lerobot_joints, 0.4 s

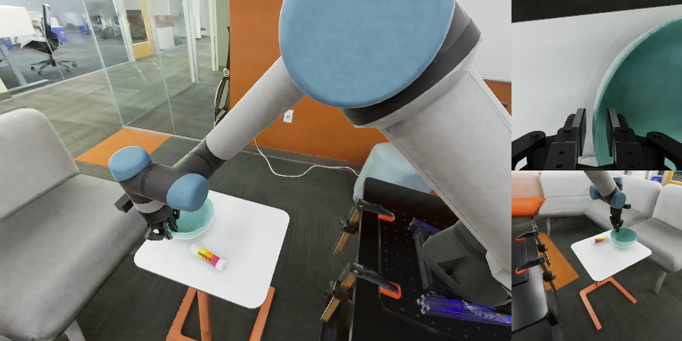R joints -178 -36 86 -140 -100 2, 689 113 63, 0 -18 -98, 0 -98 18, 18. Camera 326 410 620, 28 -75 -61, -92 -39 6
{"j1.pos": -178.1, "j2.pos": -35.6, "j3.pos": 86.2, "j4.pos": -140.1, "j5.pos": -100.1, "j6.pos": 1.7, "grip.pos": 21}

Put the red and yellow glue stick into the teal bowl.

{"j1.pos": -177.9, "j2.pos": -38.1, "j3.pos": 86.7, "j4.pos": -138.0, "j5.pos": -100.0, "j6.pos": 2.0, "grip.pos": 36}
